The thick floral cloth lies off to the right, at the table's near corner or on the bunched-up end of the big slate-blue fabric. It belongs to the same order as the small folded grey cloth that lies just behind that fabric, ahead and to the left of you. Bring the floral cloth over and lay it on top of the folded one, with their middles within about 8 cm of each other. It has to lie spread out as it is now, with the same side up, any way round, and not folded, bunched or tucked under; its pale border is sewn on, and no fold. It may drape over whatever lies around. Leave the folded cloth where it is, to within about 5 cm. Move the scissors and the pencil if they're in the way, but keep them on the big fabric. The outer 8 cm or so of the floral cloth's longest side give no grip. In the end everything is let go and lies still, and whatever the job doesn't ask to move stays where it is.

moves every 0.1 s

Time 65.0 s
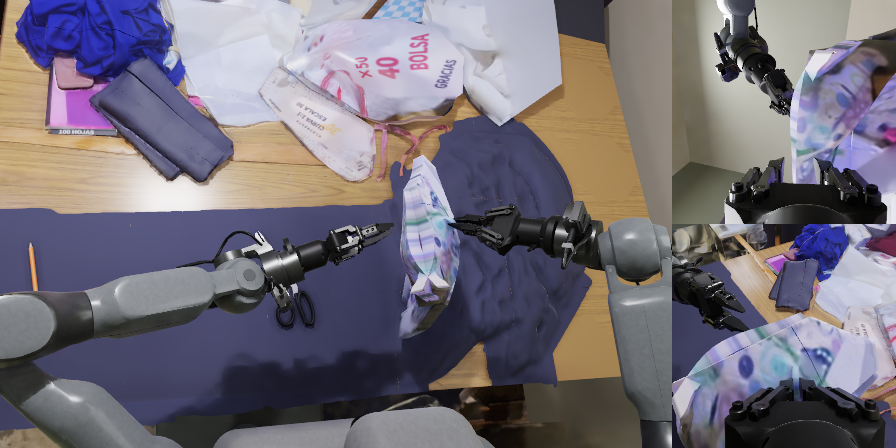C566 R614717331434569531543500590010e668662218 L586718328591480536523597495037e441700273

R501480501 L495498498502499481511
R501478501e487488502 L499499499502499480518
R501478501e486487503 L500497500503499479512
R502479502 L503497500503499478518
R502480502 L504496502503498478513e530549525
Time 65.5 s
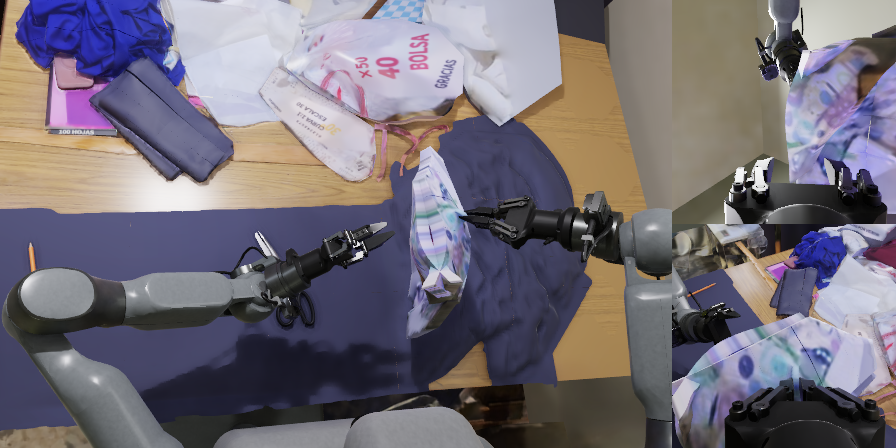C566 R614706331434569531543500590010e663658218 L585715327576445535558581503062e449719285

R501481501 L507496502503499479518
R501483501 L507496503503499480512
R501488501 L508497503503498482515
R501492501e491493503 L508497503502498483509
R501496501e492494502 L507497503502499487510
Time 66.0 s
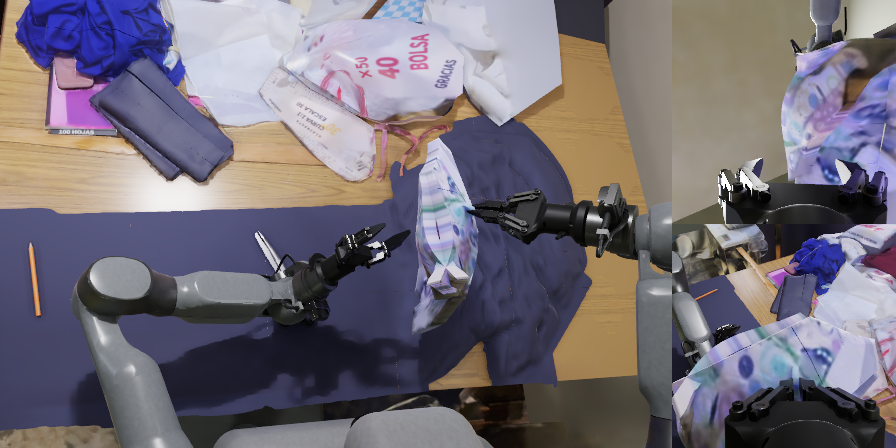C566 R614699331434568531543500590010e660656219 L588713328554422532580559508083e465738294

R502500501 L506497503502499489506
R502502501 L502498503501499494500
L502500501e503509499
Le498505498
hold
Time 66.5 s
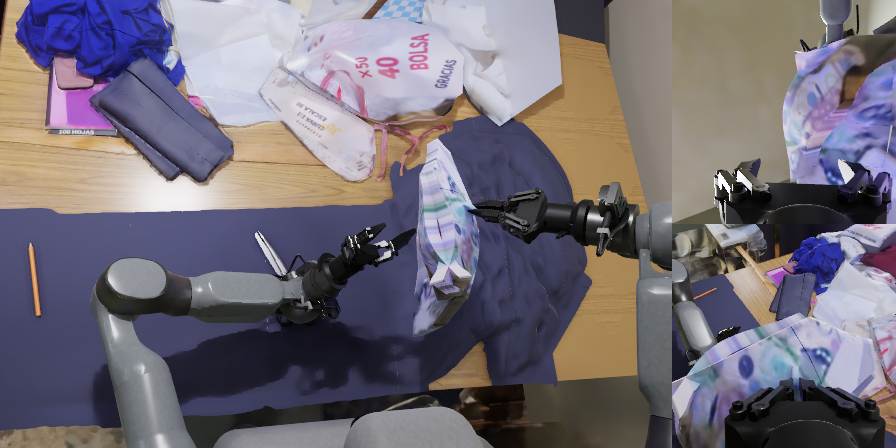C566 R614699332435569532543500590010e659655219 L590712328546417531585551510088e472745295

hold
hold
hold
hold
hold
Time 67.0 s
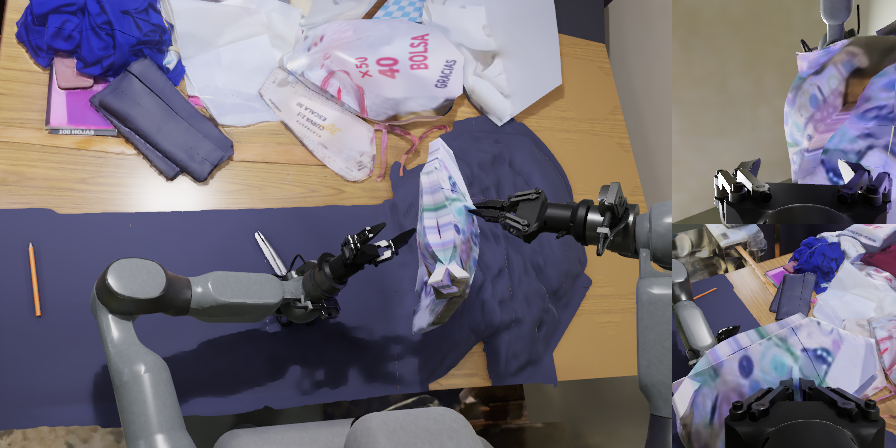C566 R614699332435569531543500590010e659655219 L590712328546417531585551510088e471745295

hold
hold
hold
hold
hold
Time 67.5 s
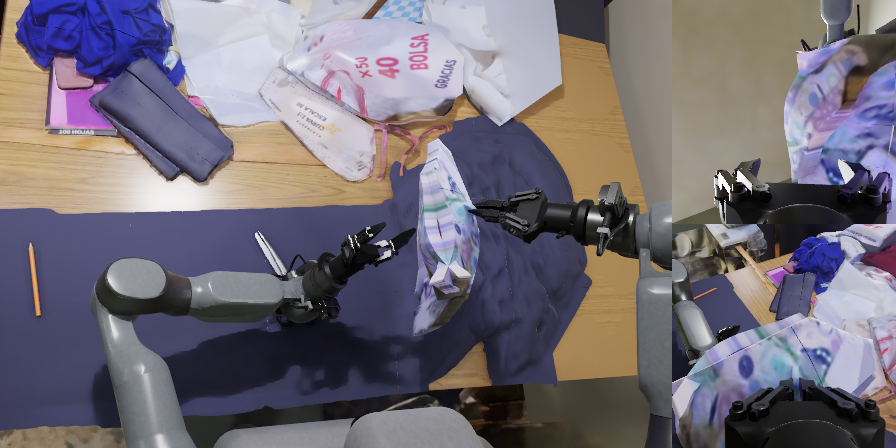C566 R614699332435569531543500590010e659655219 L590712328546417531585551510088e471745295

hold
hold
hold
hold
hold
